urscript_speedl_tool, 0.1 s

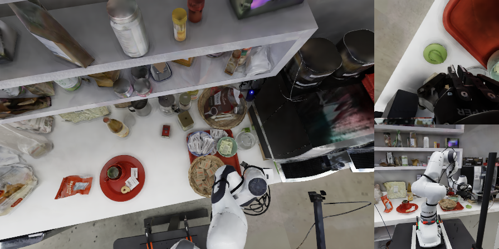R 351 1117 50, 23 94 25, -75 1 66, 15. Camera 1209, 1 97 25, 100 -1 0

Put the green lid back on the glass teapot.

speedl(in_tool([0.012, -0.051, 0.047, 0.07, -0.02, 0.13]), a=5)
rq_move(97)
